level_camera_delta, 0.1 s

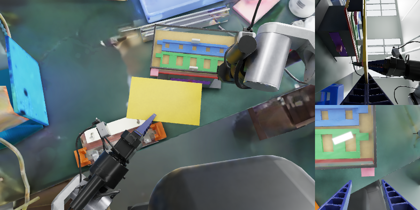R 225 756 262, 4 97 24, 99 -1 -12, 49. L -14 765 154, 59 0 81, 0 -100 0, 3. Camera 919, 0 97 24, 100 0 0

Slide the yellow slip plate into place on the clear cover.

R490486502503500500507 L520497510500500500497
